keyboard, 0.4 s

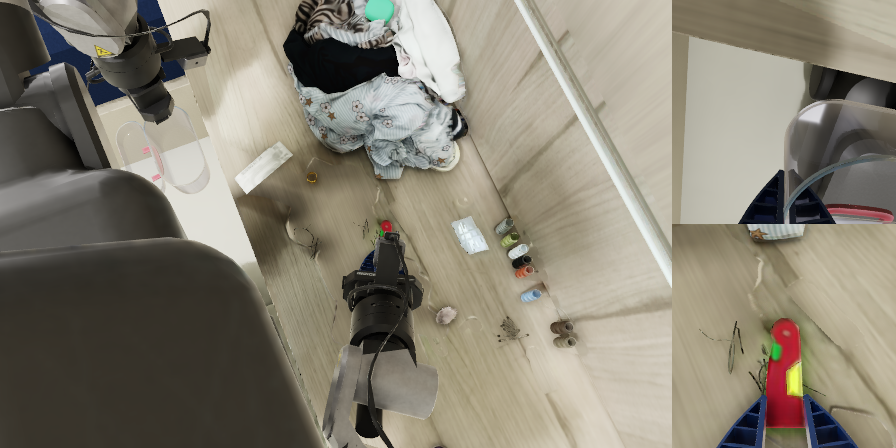R 80 898 161, 8 72 69, 99 -1 -12, 22. L -308 861 406, -4 100 -7, 61 -3 -79, 2. Camera 909, 0 97 24, 100 0 0

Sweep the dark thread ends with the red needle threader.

R> a36 f1 w13 q6 x22 L> d28 f43 s68 k1 e1 x2
